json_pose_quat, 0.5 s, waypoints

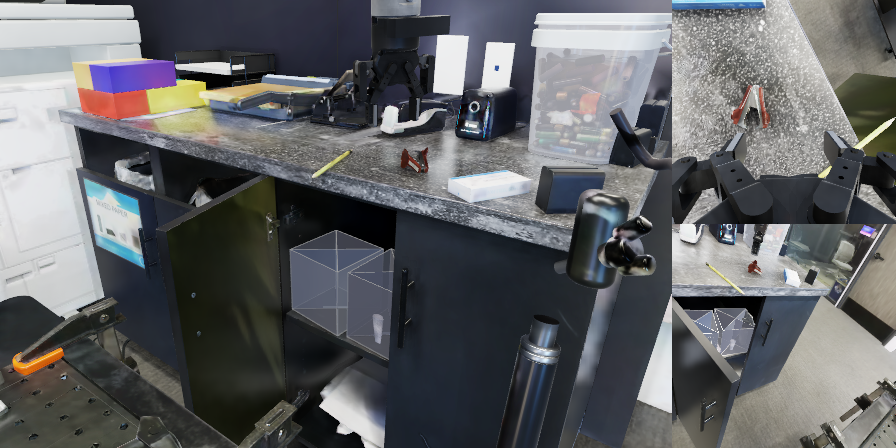R 794 86 94, 6 0 -100, -87 49 -5, 70. Camera 92 -319 248, 73 55 -40, 60 -80 0
{"arm": {"position": [0.794, 0.086, 0.094], "rotation": [0.025, -0.504, 0.863, -0.013], "gripper": 0.070}}

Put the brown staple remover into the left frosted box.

{"arm": {"position": [0.836, 0.065, 0.089], "rotation": [0.004, -0.458, 0.889, 0.003]}}
